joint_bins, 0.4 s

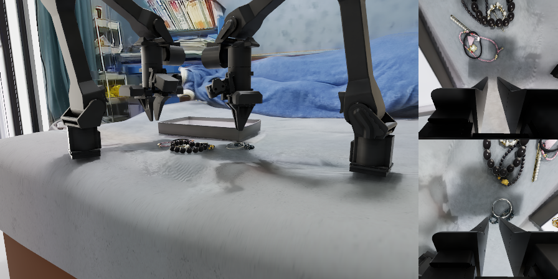R joints -2 100 70 -60 0 -50, 148 -39 63, 0 0 -100, 93 36 0, 17. L joints 20 79 51 -63 0 90, 188 210 78, 0 1 -100, -88 48 1, 16. Camera -605 -127 172, 96 21 -19, 22 -98 -1

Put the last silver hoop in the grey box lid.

130 141 111 157 129 132 54 128 128 128 128 128 128 52
